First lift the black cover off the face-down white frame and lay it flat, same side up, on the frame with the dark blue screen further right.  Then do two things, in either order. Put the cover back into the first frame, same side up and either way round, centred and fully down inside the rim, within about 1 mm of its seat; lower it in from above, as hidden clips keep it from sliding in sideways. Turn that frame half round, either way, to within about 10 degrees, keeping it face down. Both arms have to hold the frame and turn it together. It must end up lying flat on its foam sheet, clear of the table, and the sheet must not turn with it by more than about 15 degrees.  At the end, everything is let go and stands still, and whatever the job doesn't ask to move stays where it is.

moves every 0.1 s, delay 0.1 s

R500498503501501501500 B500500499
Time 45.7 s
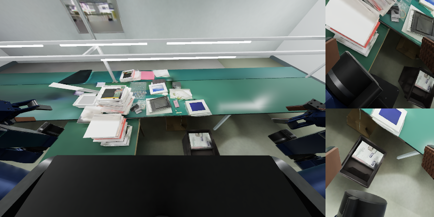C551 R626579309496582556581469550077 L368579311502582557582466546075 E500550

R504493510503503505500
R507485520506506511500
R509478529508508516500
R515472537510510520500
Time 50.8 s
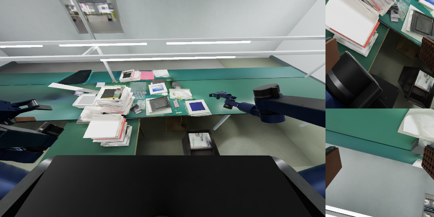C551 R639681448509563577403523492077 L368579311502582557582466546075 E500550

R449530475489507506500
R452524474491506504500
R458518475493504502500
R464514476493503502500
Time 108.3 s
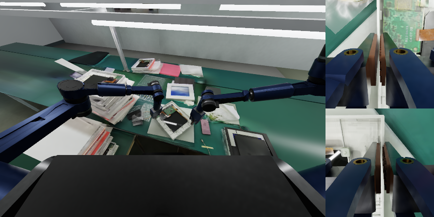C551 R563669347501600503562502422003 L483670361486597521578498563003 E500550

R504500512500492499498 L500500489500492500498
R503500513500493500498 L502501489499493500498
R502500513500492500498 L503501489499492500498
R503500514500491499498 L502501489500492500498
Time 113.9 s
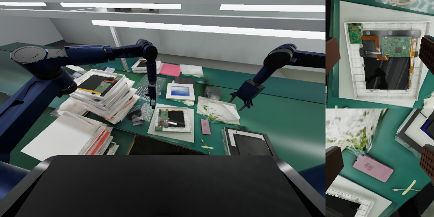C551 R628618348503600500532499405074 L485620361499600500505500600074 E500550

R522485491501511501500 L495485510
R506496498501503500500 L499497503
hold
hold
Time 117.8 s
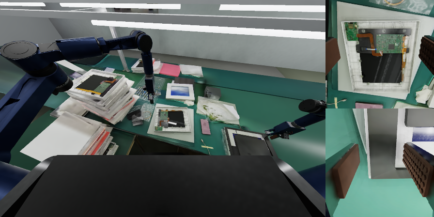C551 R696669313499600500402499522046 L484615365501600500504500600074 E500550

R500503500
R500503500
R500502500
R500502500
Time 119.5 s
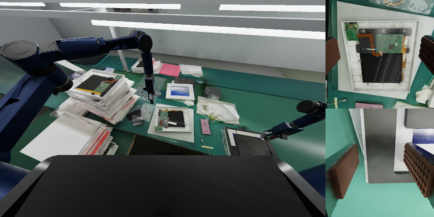C551 R695671313499600500402499522047 L484615365501600500504500600074 E500550

R500498500500500500460
R501496500500500500460
R501497500500500500465
R504496500500500499476
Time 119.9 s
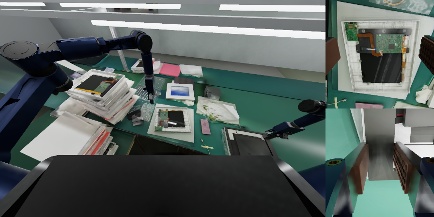C551 R696669314499600500403499522026 L484615365501600500504500600074 E500550

R502482500500500499475
R500469500500500500475
R486470509
R470474516
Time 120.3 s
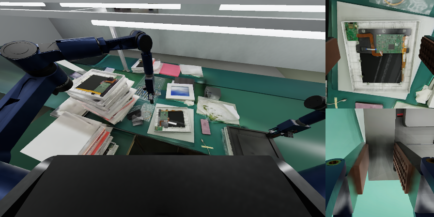C551 R694659314500600500403500523026 L484615365501600500504500600074 E500550

R465475519
R464475519
R464475519
R464475519
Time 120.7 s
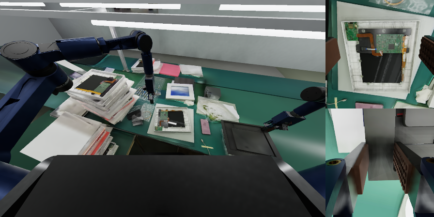C551 R678649322500600499403500522026 L484615364501600500504500600074 E500550

R464475520
R464476520
R464475520
R464474520
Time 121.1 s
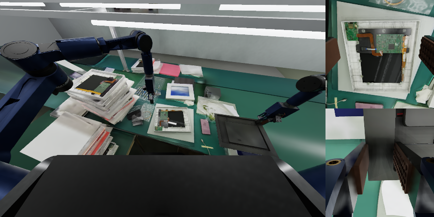C551 R663637329500600499403500523026 L484615364501600500504500600074 E500550

R463476520
R463476519
R479486512
R494497505
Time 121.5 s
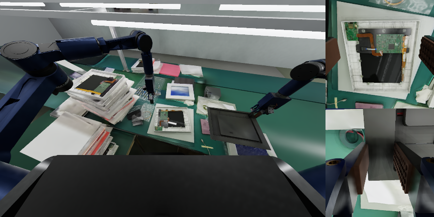C551 R650628337500600500402500522026 L484615364501600500504500600074 E500550

hold
hold
hold
R500501502
R497503508
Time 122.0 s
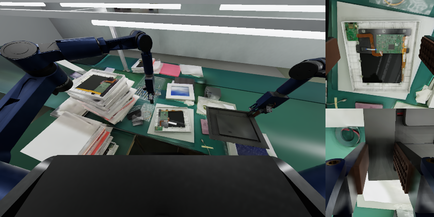C551 R650628337500600500402500522026 L484615364501600500504500600074 E500550

R492505516500499500490
R487508523
R482511530500498500490
R475513534500497500490
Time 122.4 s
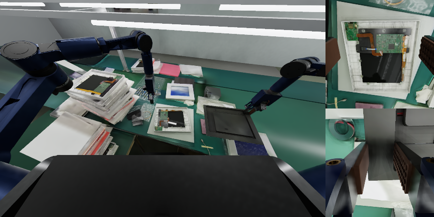C551 R646631346500600500402500520026 L484615364501600500504500600074 E500550

R467517538500496500490
R461519541500496500490
R454521541500497500490
R447523539500497501490
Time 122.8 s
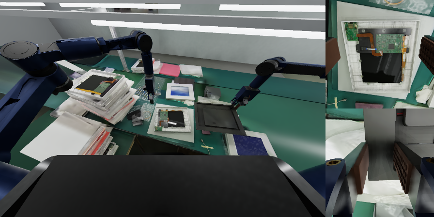C551 R631639364500600500401500517026 L484615364501600500504500600074 E500550

R441525536500496501490
R435526532500496500490
R430526527500496500490
R428526522500495501490
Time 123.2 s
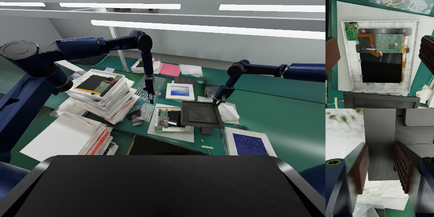C551 R605649379500600501401500512026 L484615364501600500504500600074 E500550

R428526515500496501490
R431524509500497501490
R432522504500496501490
R439519499500497501490
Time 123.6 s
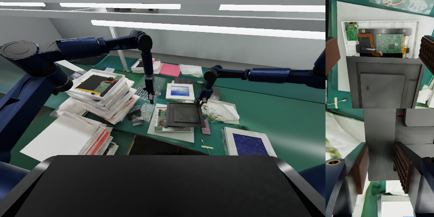C551 R576659385499600501400498507026 L484615364501600500504500600074 E500550

R449515498500498501490
R457513496
R468510495500498500490
R481506496
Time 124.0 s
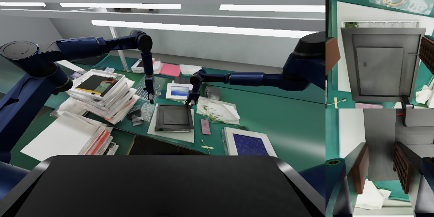C551 R558664384498600501400498505026 L484615364501600500504500600074 E500550

R493502498
hold
hold
hold
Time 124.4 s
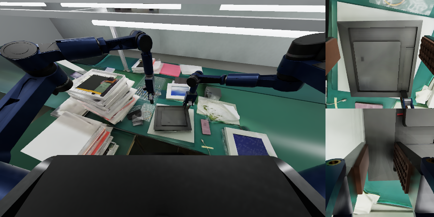C551 R556665384498600501400498504026 L484615364501600500504500600074 E500550

hold
R500502500
R501503500
R501503500
R501503500
R501503500
R501503500
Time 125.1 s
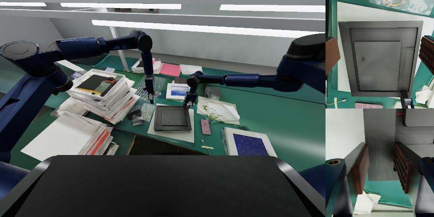C551 R557666384498600501400498504026 L484615364501600500504500600074 E500550

R501503500
R501503500
R501503500
R500503500
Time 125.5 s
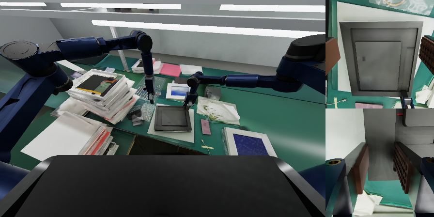C551 R557667384498600501400498505026 L484615364501600500504500600074 E500550

R500503500
R501503500
R501503500
R501503500
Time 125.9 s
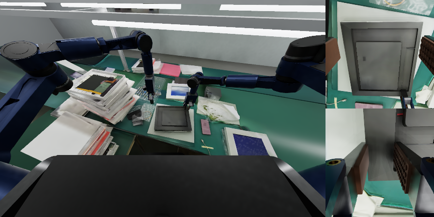C551 R558668384498600501400498505026 L484615364501600500504500600074 E500550

hold
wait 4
R499502499
R499503499
R499503499
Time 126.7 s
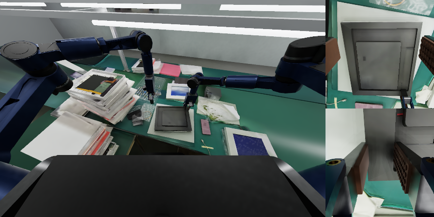C551 R558668384498600501400498505026 L484615364501600500504500600074 E500550

R500503499
R500502499
R499502500
R500503500
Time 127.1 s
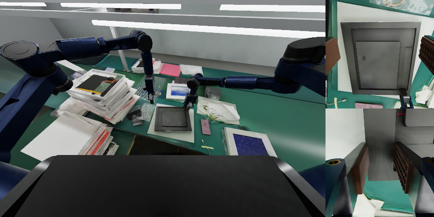C551 R558669384498600501400498505026 L484615364501600500504500600074 E500550

R500503500
R500503500
R500503500
R500503500
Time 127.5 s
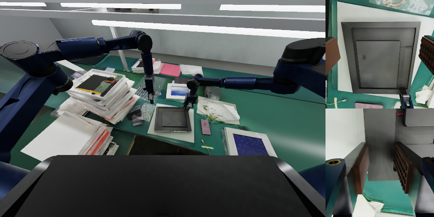C551 R558670384498600501400498505026 L484615364501600500504500600074 E500550

hold
R500501500
R500502500
R500500500
R500500500
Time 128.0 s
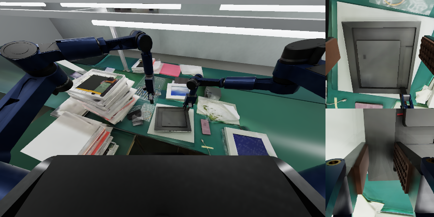C551 R557671384498600502400498505026 L484615364501600500504500600074 E500550

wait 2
R500500500
R500499500
R500498500
R500498500
R500498500
R500498500
R500500499
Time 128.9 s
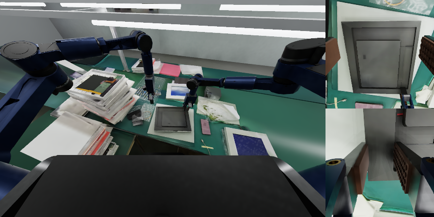C551 R557670384498600502400498504026 L484615364501600500504500600074 E500550

R500501498
R500502499
R501503500
R500503500
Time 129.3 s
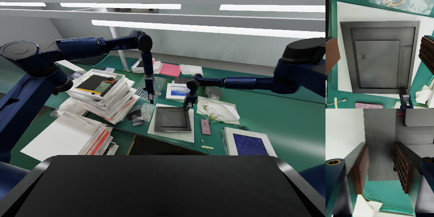C551 R557670383498600501400498504026 L484615364501600500504500600074 E500550

R500503500
R500503500
R500503500
hold
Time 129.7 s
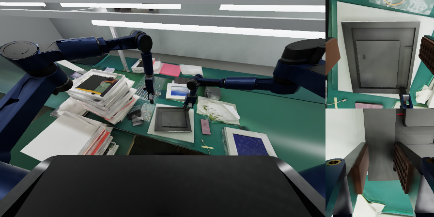C551 R558671384498600501400498505026 L484615364501600500504500600074 E500550

hold
R500502500
R500503500
R500503500
R500503500
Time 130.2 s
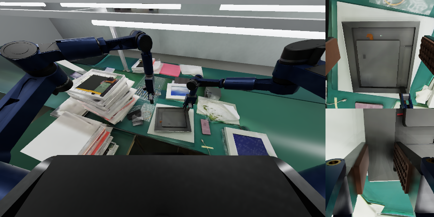C551 R557671384498600502400498505026 L484615364501600500504500600074 E500550

R500500500
R500500500
R500501500
R500499500
R500499499
hold
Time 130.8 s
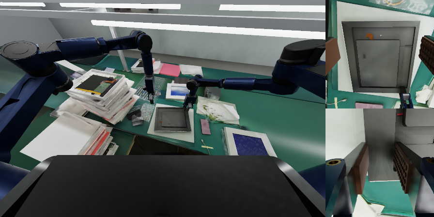C551 R557671384498600502400498504026 L484615364501600500504500600074 E500550

hold
hold
R500500500500500500520
R500499500500500500520
R500500500500500500518
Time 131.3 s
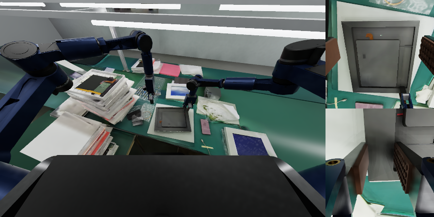C551 R557671383498600502400498504041 L484615364501600500504500600074 E500550

hold
R500485500
R500471500
R510462493500500500531
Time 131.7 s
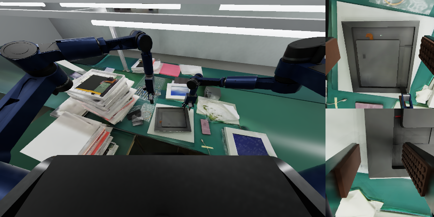C551 R557666383498600502400498504044 L484615364501600500504500600074 E500550

R520457484500500500531
R524456482501500500521
R526456482
R525456482
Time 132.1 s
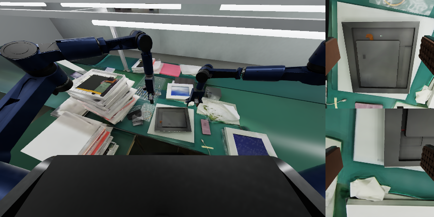C551 R566647375498600502400498504075 L484615364501600500504500600074 E500550

R525455482
R515474492
R504493501
hold
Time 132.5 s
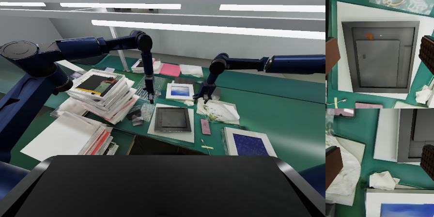C551 R573635371498600502400498505075 L484615365501600500504500600074 E500550

hold
hold
hold
hold
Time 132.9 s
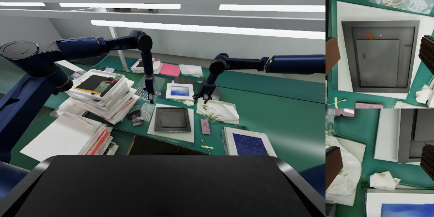C551 R573635371498600502400498505075 L484615364501600500504500600074 E500550

hold
hold
hold
hold
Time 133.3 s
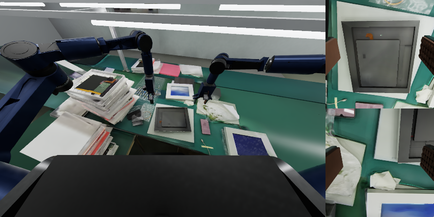C551 R573635371498600502400498505075 L484615364501600500504500600074 E500550

hold
hold
hold
hold
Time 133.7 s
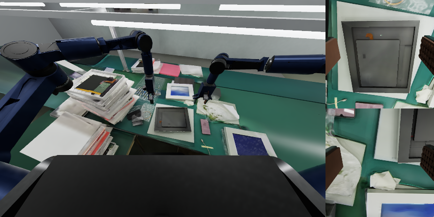C551 R573635371498600502400498505075 L484615364501600500504500600074 E500550

done
